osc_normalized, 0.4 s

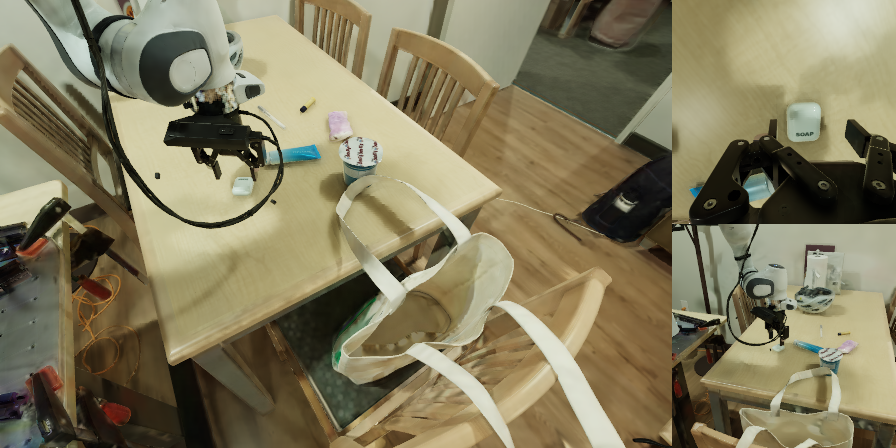R 458 184 50, -2 0 -100, -84 54 2, 75. Camera 391 -362 515, 31 54 -78, 87 -50 0

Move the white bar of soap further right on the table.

[-0.002, 0.003, -0.093, 0.004, 0.000, 0.022, -0.54]
